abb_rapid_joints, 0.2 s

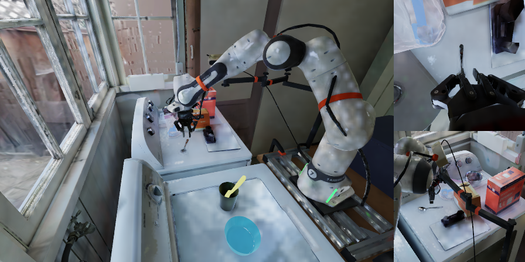R joints -58 40 14 -93 -5 126 -109, 467 -470 84, -2 12 -99, -91 42 7, 33. Camera 619 348 665, -21 -81 -55, -97 25 0
MoveAbsJ [-57.6,39.8,13.8,-92.7,-4.9,126.2,-109.0], vmax, fine, tool0;
g_MoveTo 32.7;

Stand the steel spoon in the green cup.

MoveAbsJ [-59.8,42.3,15.6,-91.7,-2.4,128.8,-112.6], vmax, fine, tool0;
